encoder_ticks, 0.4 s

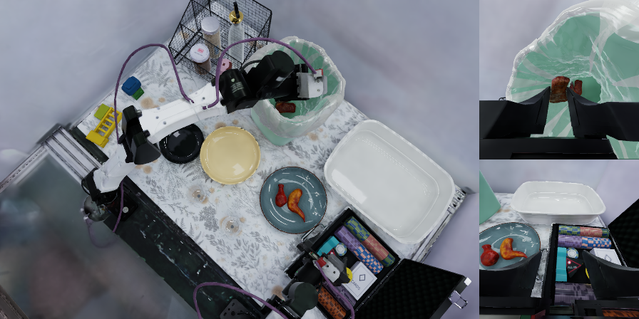R joints 1 81 4 69 5 -5, 327 -319 89, 98 -8 -16, -7 -99 11, 91. L joints -25 136 138 -32 -2 33, 599 52 228, 80 -33 -50, -58 -65 -49, 34. Camera 188 -95 963, 18 16 -97, 66 -75 0
2057,2974,2090,2830,2105,1996,91,1759,3599,3620,1685,2024,2422,34

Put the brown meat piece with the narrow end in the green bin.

2026,2889,2131,2654,1999,1938,91,1759,3581,3620,1666,2024,2422,59
